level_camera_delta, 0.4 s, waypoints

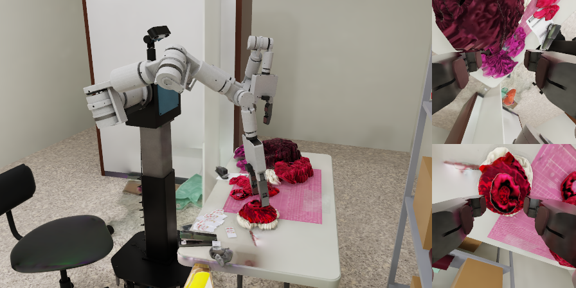R 193 794 1494, 16 99 3, -21 0 98, 95. L 245 652 2143, -10 99 -2, -88 -10 -47, 102. Camera 900, 0 34 94, 100 0 0

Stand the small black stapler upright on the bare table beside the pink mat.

R500478500500500500503 L500500500500500500500
